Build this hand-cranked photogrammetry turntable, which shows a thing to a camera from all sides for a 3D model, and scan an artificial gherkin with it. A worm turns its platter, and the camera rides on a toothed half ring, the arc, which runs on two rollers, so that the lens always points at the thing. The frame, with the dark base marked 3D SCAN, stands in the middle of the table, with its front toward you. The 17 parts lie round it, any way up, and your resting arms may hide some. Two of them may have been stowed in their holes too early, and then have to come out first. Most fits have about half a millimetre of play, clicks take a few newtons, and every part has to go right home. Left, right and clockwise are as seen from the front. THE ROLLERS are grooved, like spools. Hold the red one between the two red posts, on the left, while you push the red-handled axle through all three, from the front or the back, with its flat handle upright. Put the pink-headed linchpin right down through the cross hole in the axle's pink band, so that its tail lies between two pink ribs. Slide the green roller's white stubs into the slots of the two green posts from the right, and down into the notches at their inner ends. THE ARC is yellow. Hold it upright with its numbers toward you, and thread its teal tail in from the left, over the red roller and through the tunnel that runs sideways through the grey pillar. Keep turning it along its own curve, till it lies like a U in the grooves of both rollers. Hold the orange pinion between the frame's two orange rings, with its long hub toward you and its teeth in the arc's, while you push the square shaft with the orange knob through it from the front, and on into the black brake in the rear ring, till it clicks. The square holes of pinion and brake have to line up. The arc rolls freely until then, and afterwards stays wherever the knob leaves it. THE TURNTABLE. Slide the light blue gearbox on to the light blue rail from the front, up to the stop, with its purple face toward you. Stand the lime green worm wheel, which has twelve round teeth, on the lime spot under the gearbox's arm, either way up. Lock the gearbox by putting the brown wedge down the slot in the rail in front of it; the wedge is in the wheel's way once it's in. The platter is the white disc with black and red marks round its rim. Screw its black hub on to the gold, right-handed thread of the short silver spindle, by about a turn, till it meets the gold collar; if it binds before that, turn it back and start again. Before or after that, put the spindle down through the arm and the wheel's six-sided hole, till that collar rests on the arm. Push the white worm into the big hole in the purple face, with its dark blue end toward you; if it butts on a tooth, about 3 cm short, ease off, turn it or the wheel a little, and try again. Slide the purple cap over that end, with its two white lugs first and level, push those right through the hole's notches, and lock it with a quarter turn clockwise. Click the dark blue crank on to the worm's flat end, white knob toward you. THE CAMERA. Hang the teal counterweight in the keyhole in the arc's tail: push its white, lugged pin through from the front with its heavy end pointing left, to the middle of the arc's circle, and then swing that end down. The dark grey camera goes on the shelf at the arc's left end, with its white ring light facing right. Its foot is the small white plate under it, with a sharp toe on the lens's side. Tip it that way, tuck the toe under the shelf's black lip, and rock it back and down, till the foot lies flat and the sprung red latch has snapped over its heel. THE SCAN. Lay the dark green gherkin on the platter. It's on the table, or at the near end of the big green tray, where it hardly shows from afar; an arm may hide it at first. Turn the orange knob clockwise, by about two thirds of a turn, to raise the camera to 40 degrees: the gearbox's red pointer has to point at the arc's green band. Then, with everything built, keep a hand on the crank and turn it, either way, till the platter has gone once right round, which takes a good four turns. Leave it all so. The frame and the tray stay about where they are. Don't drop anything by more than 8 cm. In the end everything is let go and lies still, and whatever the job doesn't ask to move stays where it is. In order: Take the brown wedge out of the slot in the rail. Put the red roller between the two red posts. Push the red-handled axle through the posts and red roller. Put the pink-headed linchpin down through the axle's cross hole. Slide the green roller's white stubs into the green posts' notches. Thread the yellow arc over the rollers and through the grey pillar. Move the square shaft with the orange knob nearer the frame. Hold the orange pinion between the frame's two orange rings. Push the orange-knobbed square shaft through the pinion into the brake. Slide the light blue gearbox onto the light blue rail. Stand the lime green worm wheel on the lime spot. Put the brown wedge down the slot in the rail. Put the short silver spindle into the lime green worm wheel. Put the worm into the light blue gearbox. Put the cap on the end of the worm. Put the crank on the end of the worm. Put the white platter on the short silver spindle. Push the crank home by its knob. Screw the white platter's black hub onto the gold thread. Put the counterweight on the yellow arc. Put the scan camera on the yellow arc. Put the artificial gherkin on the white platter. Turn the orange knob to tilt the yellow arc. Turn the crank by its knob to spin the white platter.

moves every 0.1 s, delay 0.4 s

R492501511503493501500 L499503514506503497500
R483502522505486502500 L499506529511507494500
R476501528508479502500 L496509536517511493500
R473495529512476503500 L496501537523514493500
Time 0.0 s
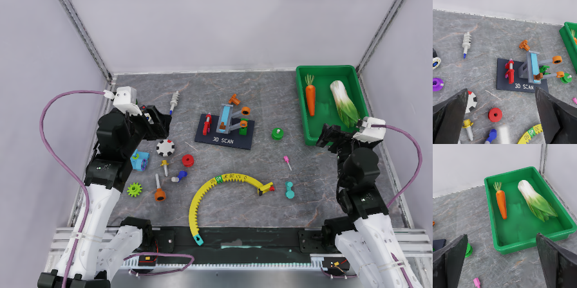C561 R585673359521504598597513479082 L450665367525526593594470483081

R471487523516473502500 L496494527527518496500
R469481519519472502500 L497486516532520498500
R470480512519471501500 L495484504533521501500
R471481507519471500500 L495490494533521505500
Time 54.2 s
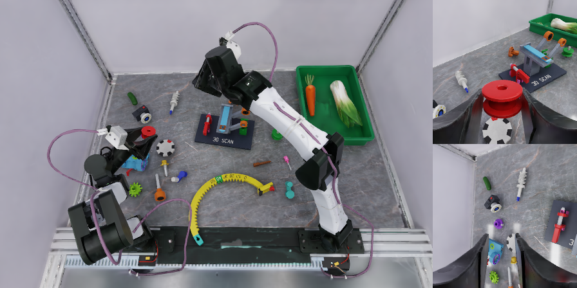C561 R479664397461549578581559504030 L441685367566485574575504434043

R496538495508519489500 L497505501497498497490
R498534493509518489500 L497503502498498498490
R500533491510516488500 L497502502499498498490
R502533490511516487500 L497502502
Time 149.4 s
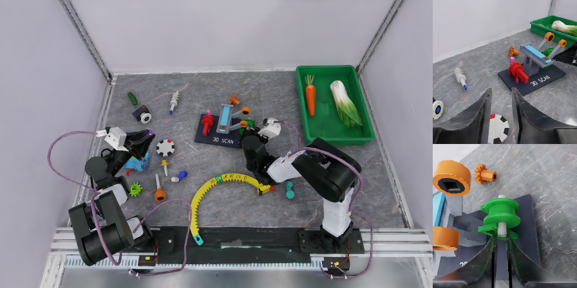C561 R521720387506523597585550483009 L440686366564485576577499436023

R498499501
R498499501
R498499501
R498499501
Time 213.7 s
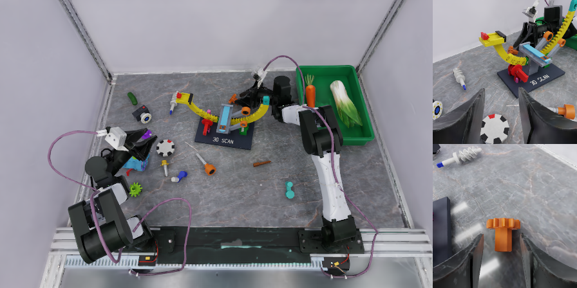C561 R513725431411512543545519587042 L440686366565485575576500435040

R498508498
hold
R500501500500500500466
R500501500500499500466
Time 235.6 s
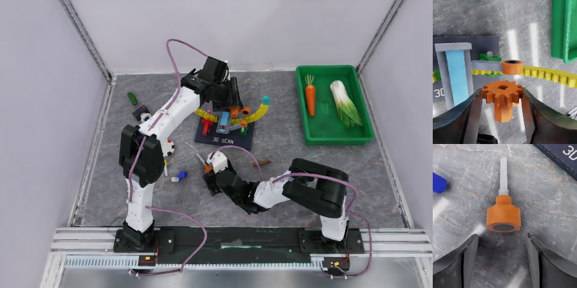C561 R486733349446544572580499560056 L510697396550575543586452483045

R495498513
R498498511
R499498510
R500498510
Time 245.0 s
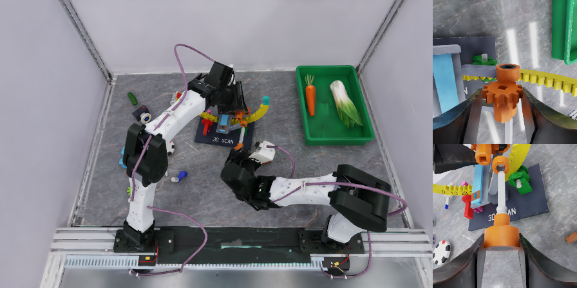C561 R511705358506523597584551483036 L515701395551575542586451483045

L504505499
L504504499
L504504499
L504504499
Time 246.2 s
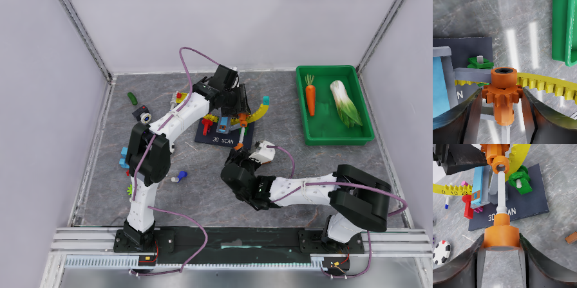C561 R511705358506523597584551483036 L518704395551575542586451483045

L503503499
L503503499
L502503499
L502503499
L503504499
L502504499
L502504499
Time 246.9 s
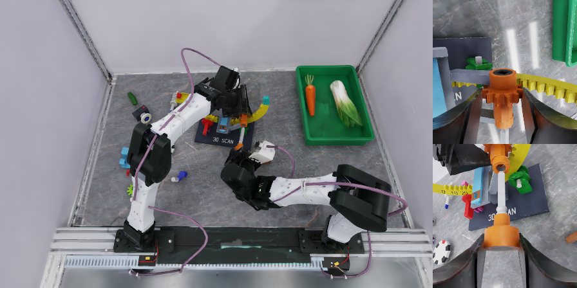C561 R511705358506523597584551483036 L518705395551575543586451483045

L502503499
L502503499
L502504499
L502503499
L502503499
L502503499
L502503499
L499502500
L497501501499499501490
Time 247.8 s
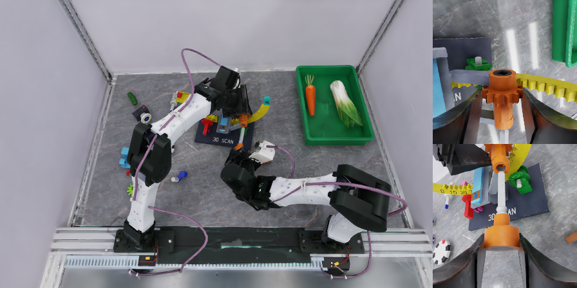C561 R511705358506523597584551483036 L518705395551575543586451483045

L496500501
L495499502
L495498501
L495497501499500500490
L496496501498500498490
L497495501498500496490
L497495501498500497490
L498495500498500497490
L498495500498500497490
L498495500498500497490
L498495500498500497490
L498495500498501497490
L499495499499501497490
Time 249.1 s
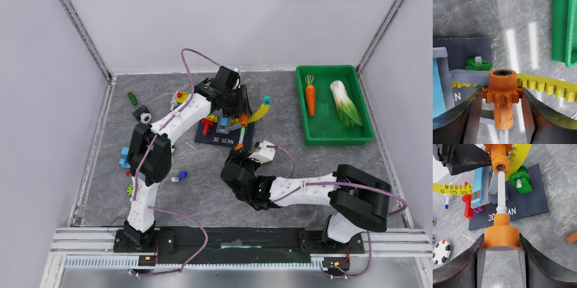C561 R511705358506523597584551483036 L518705395551575543586451484045

L500496499
L500496499
L500496499
L500496499
L500496499
L499497499
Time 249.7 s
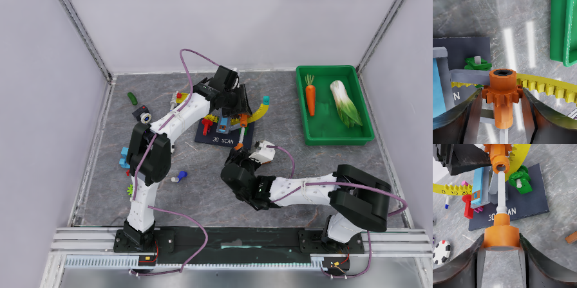C561 R511705358506523597584551483036 L518705395553574541585449484045

L498497500
L498497500
L498496500
L498497500
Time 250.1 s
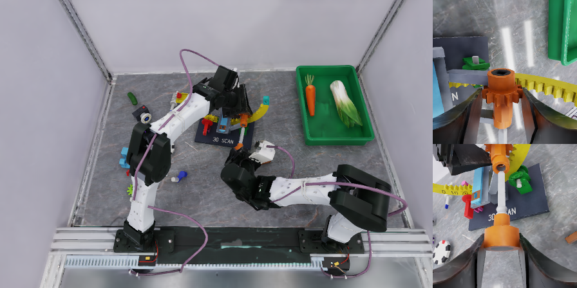C561 R511705358506523597584551483036 L519704395554574541584448484045

L498497500
L498497500
L498497500
L499497500
L498497500
L498497500
L498497500
L499497500
L499498499
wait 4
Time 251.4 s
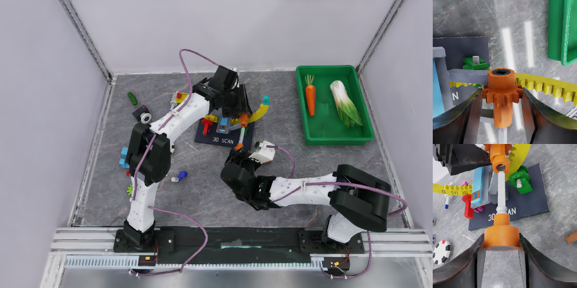C561 R511705358506523597584551483036 L518704395553574541584448484045

hold
L503502498
L505503497
L505503497
L505504498
L505505498499500501490
L505506499500500502490
L504507499500501503490
L503508499500501504490
L503508499500501503490
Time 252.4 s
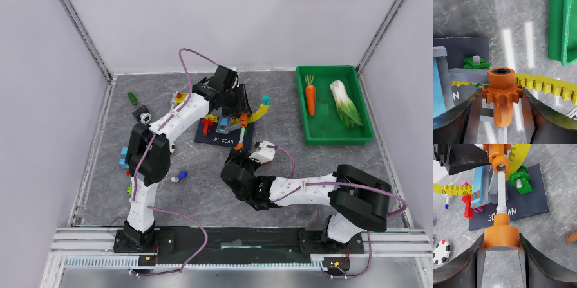C561 R511705358506523597584551483036 L518704395553574542584449484045

L504508499499501503490
L504507498
L504507498
L504507499
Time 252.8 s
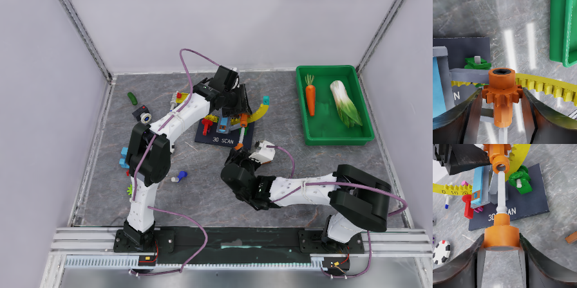C561 R511705358506523597584551483036 L518704395551574543585450484045

L504507498
L504507498
L504508499
L504509499
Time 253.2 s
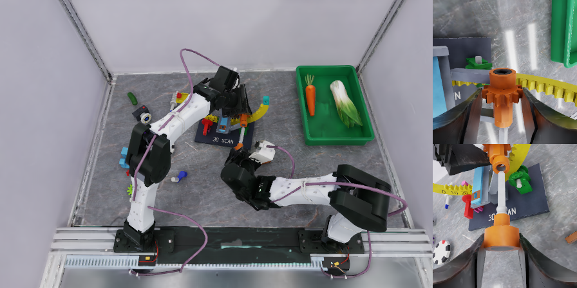C561 R511705358506523597584551483036 L518704395551575543586451484045

L503509499
L502507499
L501504499
L501503499
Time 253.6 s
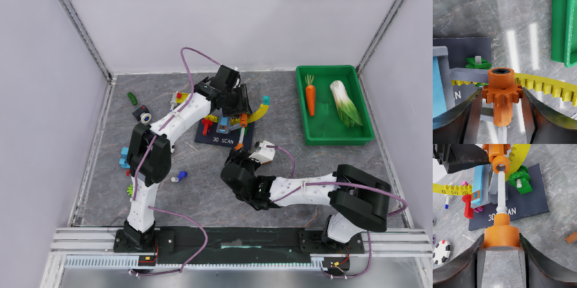C561 R511705358506523597584551483036 L519704395550575543586452484045

L500503499
L501503499
L501503499
L500503499
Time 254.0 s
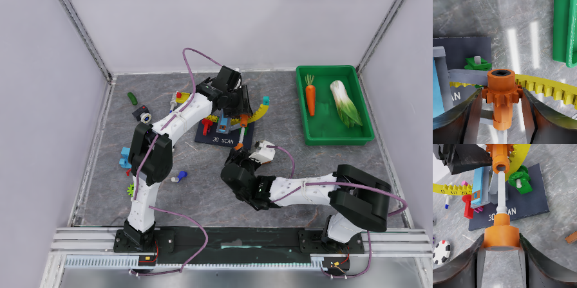C561 R511705358506523597584551483036 L519705395550576542586452484045

L500502499
hold
hold
hold
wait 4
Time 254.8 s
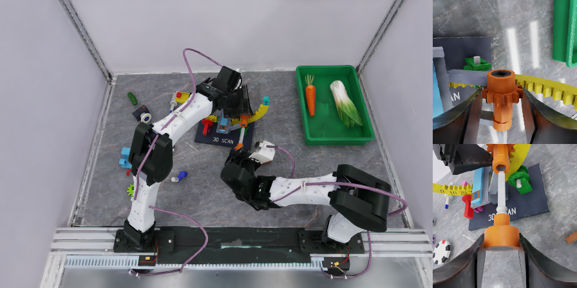C561 R511705358506523597584551483036 L519705395550576542586452484045

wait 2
R500500501500500501504
hold
R500500502
R500500502
R500500503
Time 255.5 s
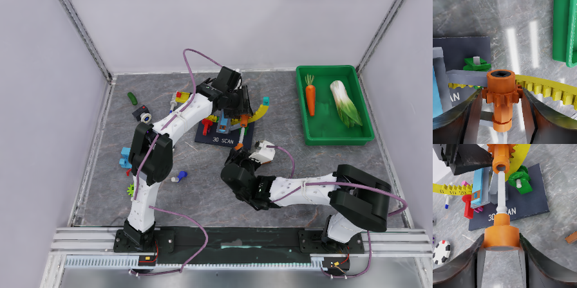C561 R511705358506523597584551483036 L519706394551576542586452483045

R500501503
R500501502
hold
hold
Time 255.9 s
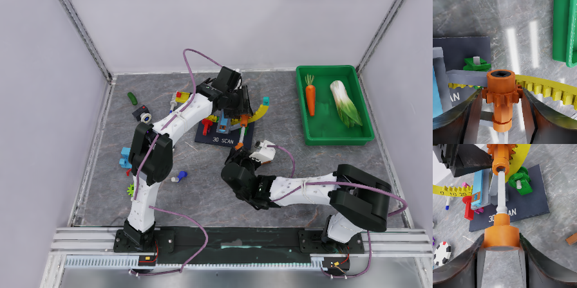C561 R511705359506523597584552482036 L519706394551576542586452483045

hold
R500502500
R500502500
R501502500
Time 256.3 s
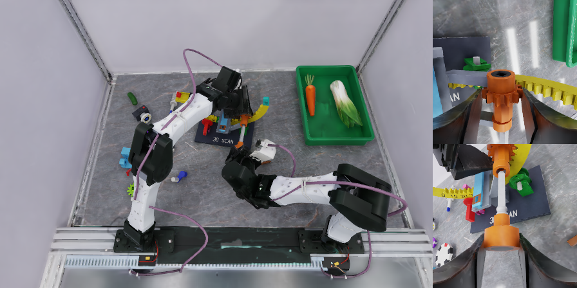C561 R511704360506523597583553482036 L519706394551576542586452483045

hold
hold
hold
hold
hold
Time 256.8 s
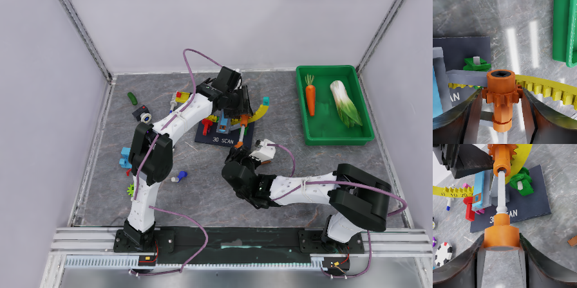C561 R511705360506523597584552483036 L519706394551576542586452483045

hold
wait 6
R501500501
R500500502
R500500503
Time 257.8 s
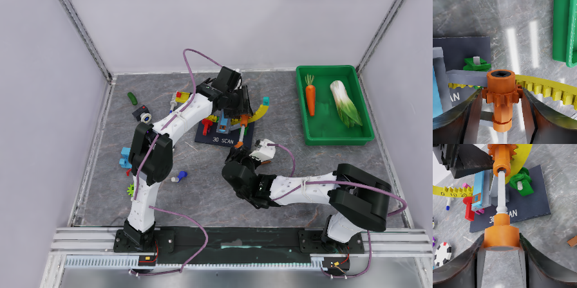C561 R511705360506523597584551483036 L519706394551576542586452483045

R500500503
R500500503
R499501502
hold
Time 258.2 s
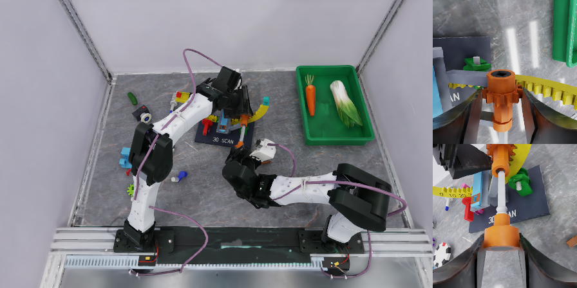C561 R512705360506523597584552483036 L519706394551576542586452483045

hold
hold
hold
R499501501
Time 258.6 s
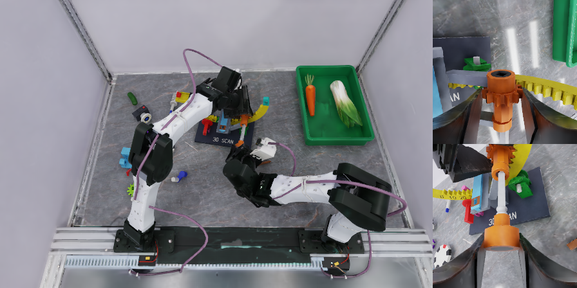C561 R512705361506523597584552483036 L519706394551576542586452483045

R500500502
R500500503
R500499504
R500499505
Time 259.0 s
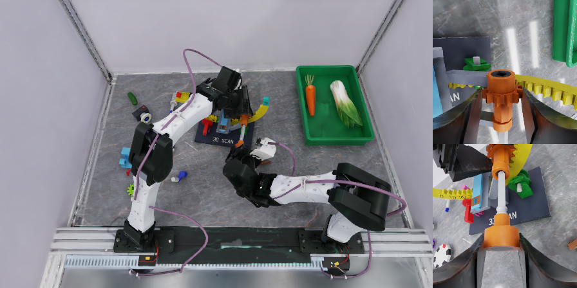C561 R512705361506523597584552483036 L519706394551576542586452483045

R500499506
R501499507
R501499507
R501499508
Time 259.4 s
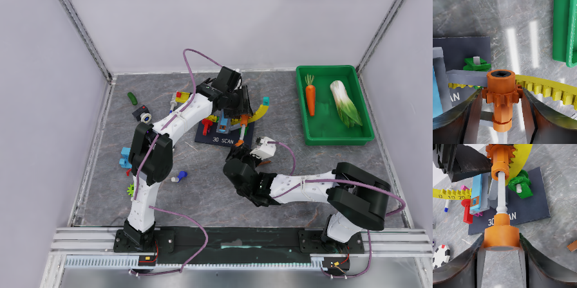C561 R512705362506523597584551483036 L519706394551576542586452483045

R501499509
R502499510
R502499510
R502499510
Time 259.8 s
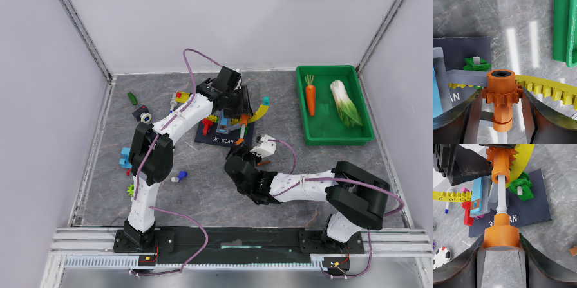C561 R512705364506523597584552483036 L519706394550576542586452483045

R502499510
R502499511
R502499511
R502499512
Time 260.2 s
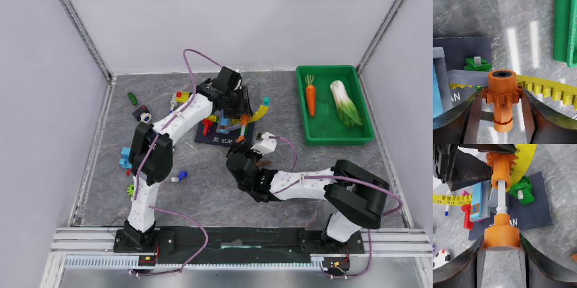C561 R513705366505523597584552483036 L519706395550576542586452484045

R502499512
R501499509
R501499506
R500499504
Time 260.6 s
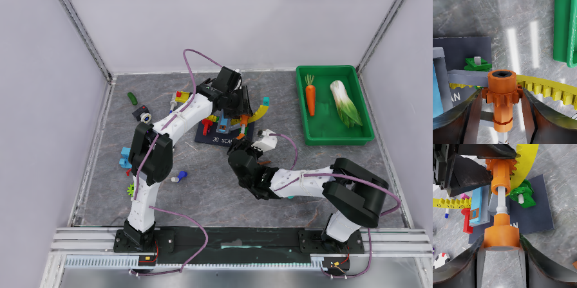C561 R513705369505523597583553484036 L519706395550576542586452484045

R500499504
R500499504
R500499503
R500499502
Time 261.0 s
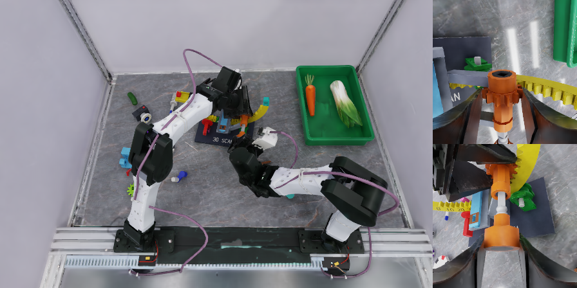C561 R514705370505523597583553484036 L519706395550576542586452484045

hold
hold
hold
hold
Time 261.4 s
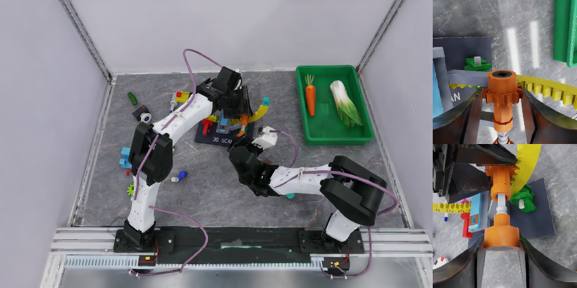C561 R514705371505523597584552483036 L519706395550576542586452484045

hold
L501499501501500500514
L501499500501500500506
hold
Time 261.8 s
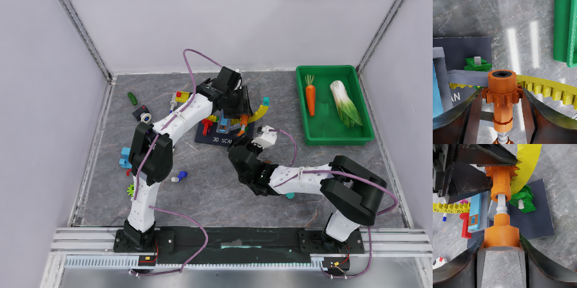C561 R514705371506523597584551483036 L519706395550576542586452484045

L504495507504500498500
L502494510505499498500
L502493510505499498500
L502494510505499498500
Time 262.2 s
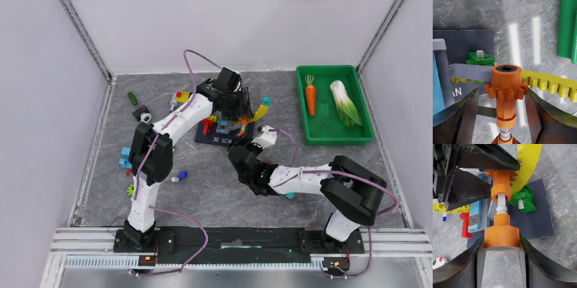C561 R514705371506523597584551483036 L519707392549578538587453485052

L503494510505499498500
L502494508504499498500
L501496506503499499500
L501497504
L501497503
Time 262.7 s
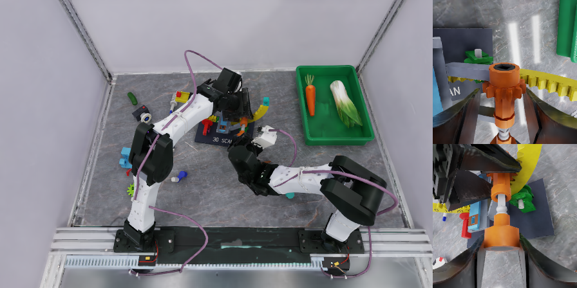C561 R514705371506523597584551483036 L519707392550577539586452484051

L501497502
L501498501
L501498500
L501498500
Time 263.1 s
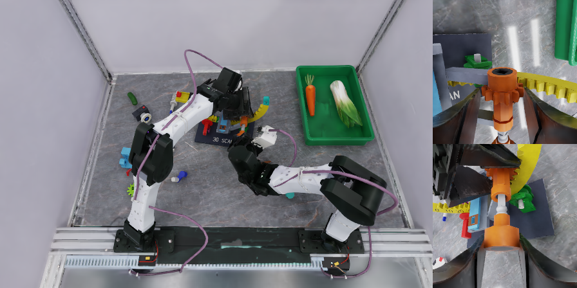C561 R514705371506523597584551483036 L519706394550576541586453484051

L501498501
L501498501
L501498500
L501498500
L501498500
hold
L501498501
hold
hold
L501498500
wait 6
L495492499
L489485498500499499500
L485478494501499499500
L482472490
L474471498506500495500
L471473506511501492500
L461479513515501491500
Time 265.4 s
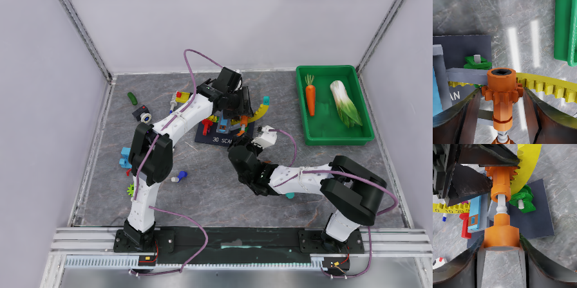C561 R514705371506523597584551483036 L519704394551575542586452483051

L456482521518500490500
L457484519519501491500
L459483515519502492500
L466484512518503493500
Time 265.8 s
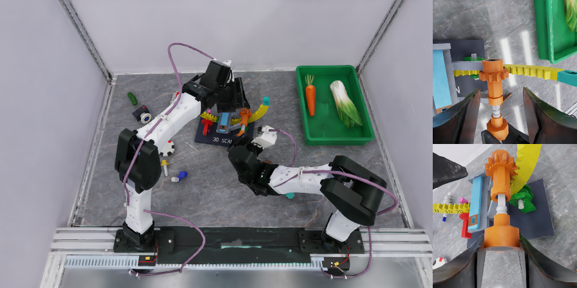C561 R514705371506523597584551483036 L512690395557565551581446479051

L465487508517503494500
L462491505516503495500
L458494502516502496500
L456495499516502497500
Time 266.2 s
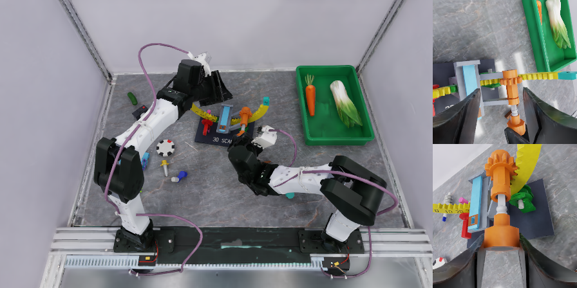C561 R514705371506523597584551483036 L498683400561548563576442470051

L457496496517502497500
L457498494517502498500
L470502495512503499500
L470505492513503500500
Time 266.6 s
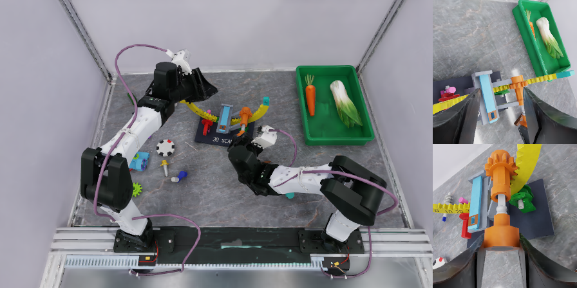C561 R514705371506523597584551483036 L485677402563533570572443462051

L469507489513503501500
L460512484514502502500
L469510489511501502500
L471510485513502503500
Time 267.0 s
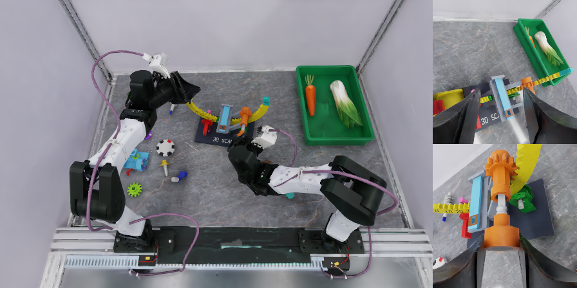C561 R514705371506523597584551483036 L473672401564518575570447453051

L472513481513502504500
L464519475514501504500
L462519472515500506500
L467519469516501507500
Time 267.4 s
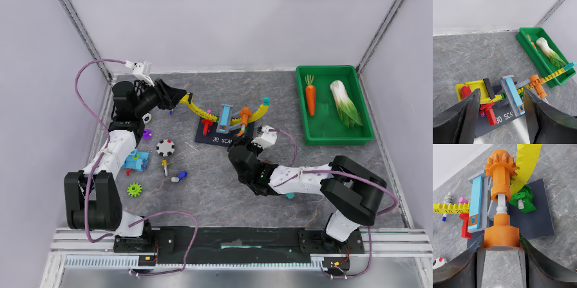C561 R514705371506523597584551483036 L463672398564507577570453446051

L472520468516502508500
L476522465516501509500
L479525464515501510500
L483525465514501510500
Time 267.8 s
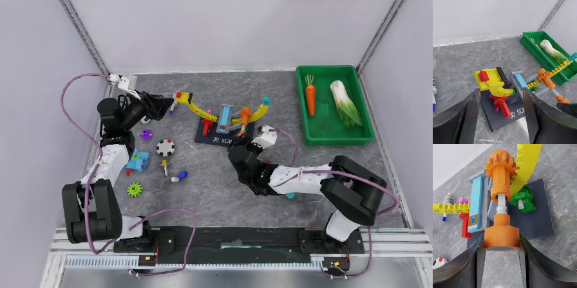C561 R514705371506523597584551483036 L451674390562498578573464441051

L489519475510501508500
L493519479508501507500
L495520481505500506500
L495523481503499505500
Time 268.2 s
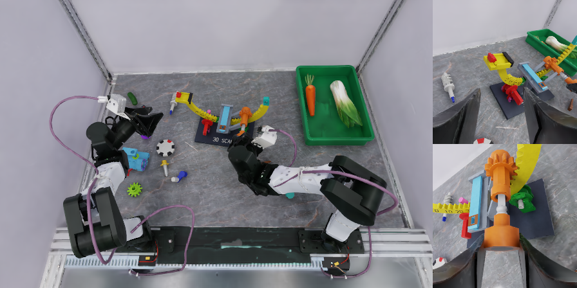C561 R514705371506523597584551483036 L443678379562489577575480437051

L494523483502498504500
L495522487500498503500
L495522489499498502500
L495522491498498501500
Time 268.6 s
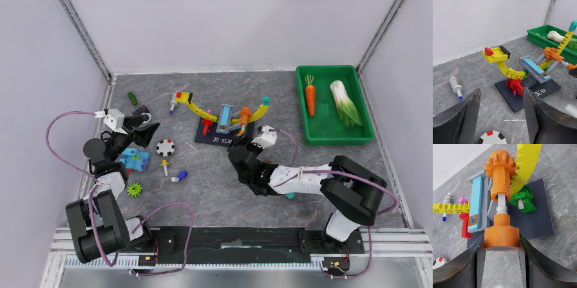C561 R514705371506523597584551483036 L442679373565485575575493434051

L495522491498498501500
L494523491497498501500
L495522493496498500500
L495521496495498499500
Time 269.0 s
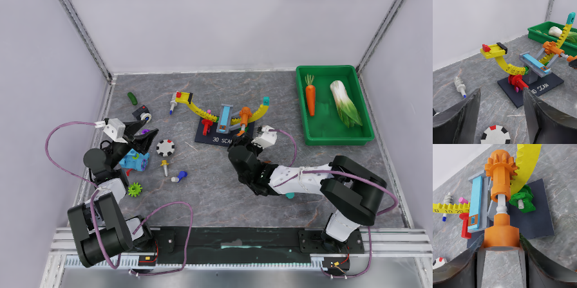C561 R514705371506523597584551483036 L441680369565483574575501434051

L496520498494498498500
L496520499493497497500
L496521500492497496500
L496521500492497496500
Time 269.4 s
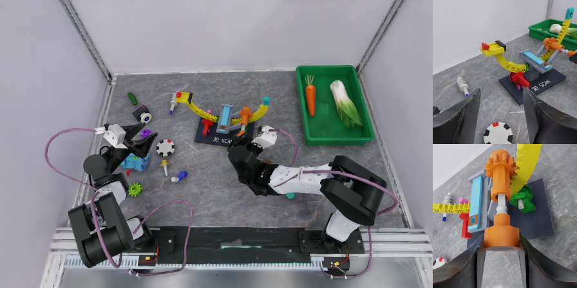C561 R514705371506523597584551483036 L441681367566482573575505434051

L495518501493497496500
L495514503494498497500
L496510503495498498500
L498505503497499499500
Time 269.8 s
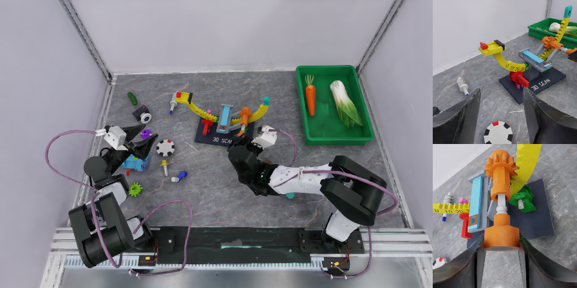C561 R514705371506523597584551483036 L441682366566483573575505434051

L499501501
hold
L500498500
L500497500
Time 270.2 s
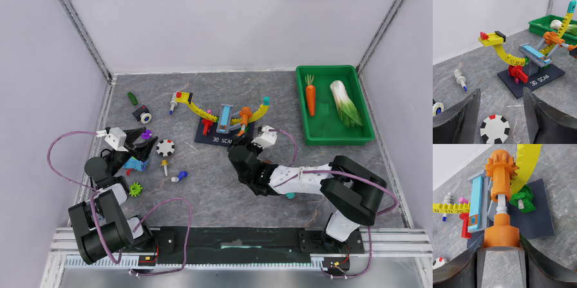C561 R514705371506523597584551483036 L440686366565486575576500435051

L500497500
L501497500
L500497500
L500498500
